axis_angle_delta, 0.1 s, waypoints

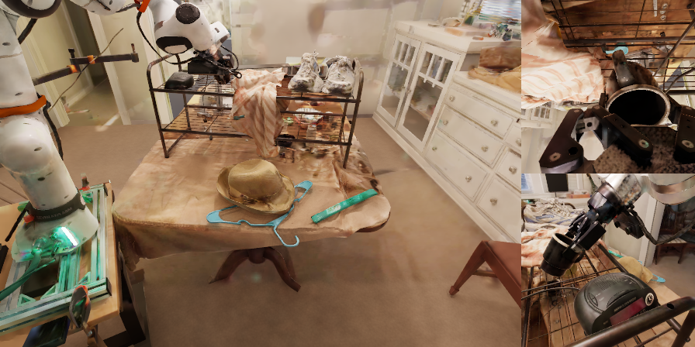R 623 346 375, 45 62 -65, -80 60 1, 76. Camera 270 -804 675, 35 74 -57, 91 -42 0

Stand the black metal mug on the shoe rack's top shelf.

position: 0.2 1.0 2.1; rotation: -0.15 0.70 -0.70 18.4; gripper: 3.6
